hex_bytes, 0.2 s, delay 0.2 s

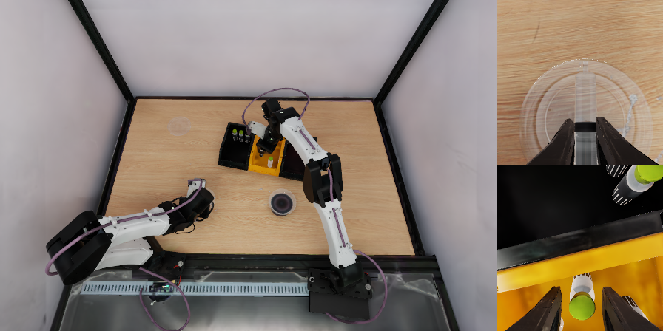R 57 907 591, -30 94 13, 43 2 90, 30. L -173 934 381, 8 77 63, 99 0 -12, 15. Camera 968, 0 87 49, 100 0 0

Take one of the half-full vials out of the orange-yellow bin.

7FC806804800800800B0C80680A7FD7F8810805FFF
